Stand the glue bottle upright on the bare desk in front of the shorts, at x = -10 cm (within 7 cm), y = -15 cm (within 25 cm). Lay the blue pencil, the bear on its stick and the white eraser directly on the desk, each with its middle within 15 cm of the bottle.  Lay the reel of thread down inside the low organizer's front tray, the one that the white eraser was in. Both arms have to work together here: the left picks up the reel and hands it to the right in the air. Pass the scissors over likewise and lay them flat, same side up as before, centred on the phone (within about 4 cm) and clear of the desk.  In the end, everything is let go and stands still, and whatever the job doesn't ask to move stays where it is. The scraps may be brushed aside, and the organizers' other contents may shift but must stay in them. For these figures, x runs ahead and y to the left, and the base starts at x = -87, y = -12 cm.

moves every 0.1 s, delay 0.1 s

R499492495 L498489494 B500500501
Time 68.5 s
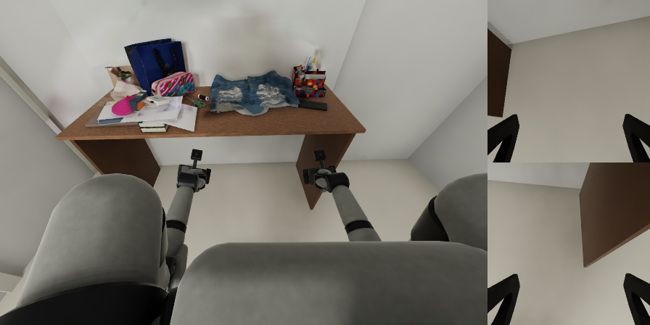C547 R589664384511567573598483501089e577609266 L446662384485564575597524499089e458609267

R496484491 L497478488
R495474484 L494463481
R496471478 L492459473
R493467476500500500500 L491456473498500499500
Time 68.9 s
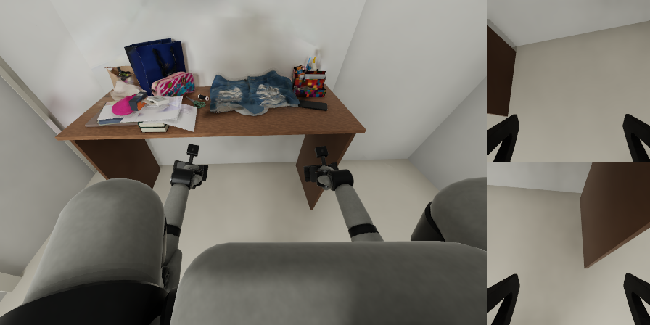C547 R587654380511566574599483501089e578611262 L444650379484564575597524500089e455610262

R491465477501500501500 L490454475497499497500e493501486
R487464479503500502500e492508479 L491451479497499496500e495499494
R486465480505500501500e489508480 L493450481498499495500
R482466481505499503500 L493451482497499495500
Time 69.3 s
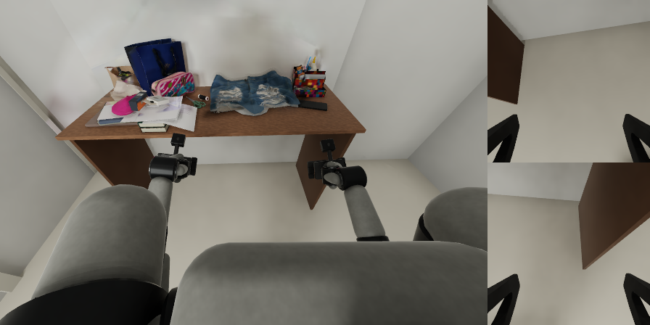C547 R584637372511562578599483500089e579613253 L439630369484567572598521503089e451609257

R481465482505499503500 L492449482497499496500
R481463483507499503500 L492445485498499496500
R481463483507500503500 L492445484498499495500
R481465482505500504500 L487446484500500497500
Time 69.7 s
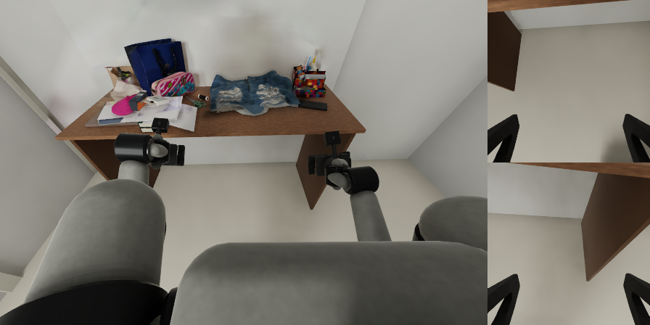C547 R577621365508554584599486500089e577614247 L435611361487572568599513505089e446605260

R488477489503500503500 L491464488498499499500
R492470491504499499500 L488464488500500500500
R492481493 L500478491498501497500
R496491495 L499486495496498500500
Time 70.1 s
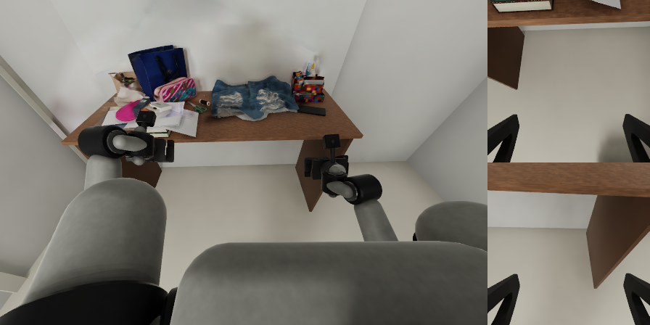C546 R571617363506548587599490499089e582610243 L430602357489572568599510506089e439600260

R492481492502499501500 L500475492499501498500
R491483492e481476483 L497475491497498497500
R487471490504499502500e493471484 L492465489500501498500
R490480493503500503500 L500474492498501498500
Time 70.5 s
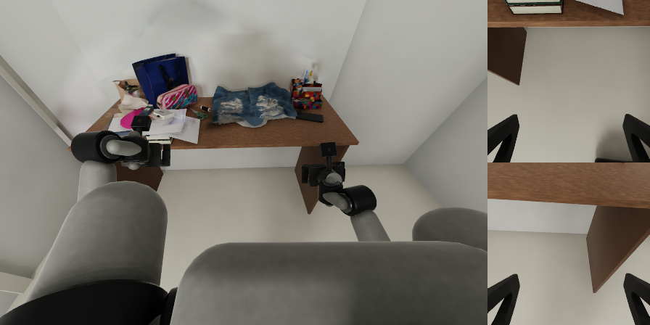C546 R565617358505545589599490499089e577606236 L424600353490574567599507507089e434596256

R495488496 L499483496496497500500
R492481492502499500500e484473485 L500475492498501498500
R491482492e478475484 L497477491498500497500
R493487496501500503500 L497484496496497500500
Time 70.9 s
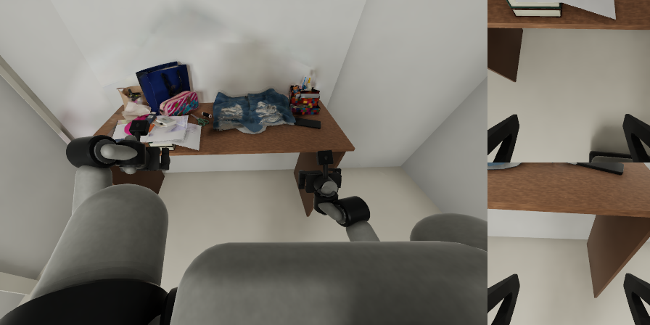C546 R562622357505542591599490500089e575608232 L422604351491575565600505508089e433598255

R492479493502500502500 L499476492498500498500
R491480493e480472487 L497475491499499497500
R493487497e477473489 L497483496497497500500
R491479493502500503500 L499474492498500498500
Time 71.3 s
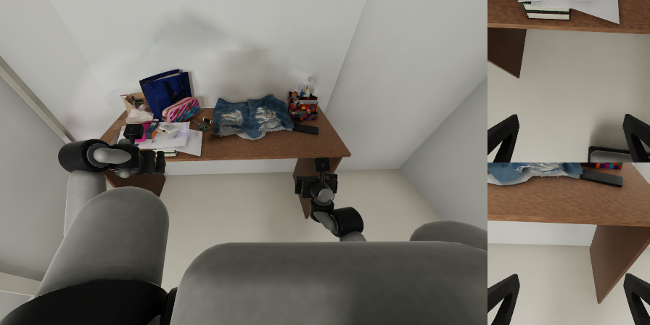C546 R561625353504538592600491500089e570607225 L422605347491577563599504510089e434596251

R491480493503500502500 L498476491497499497500
R487470490505499502500 L490465488499500499500
R492481492e483469489 L499476492498500498500
R495488496e480471493 L498484496496497500500
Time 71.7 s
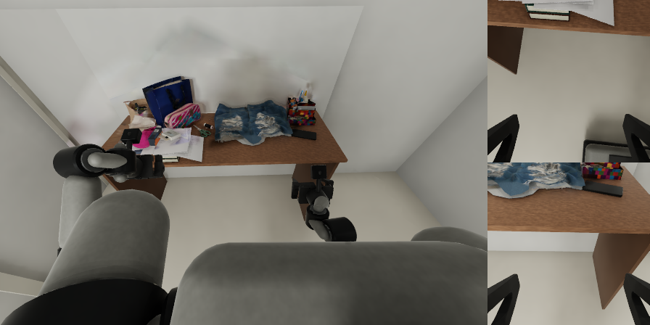C546 R562627352501534594600493501089e572607223 L424606344492578562599501512089e440597249

R498496500 L505495499496499499500
R500496500 L502496499
R499496500 L501497499
L502501499
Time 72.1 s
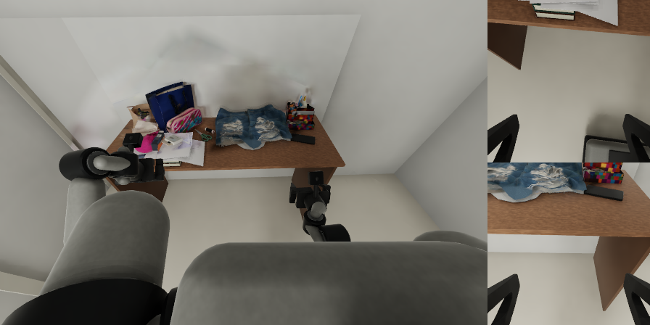C546 R554629350503534594600493500089e558604220 L416607345492580560599501512089e431594249

R499502500 L502502499
L502502499
hold
hold
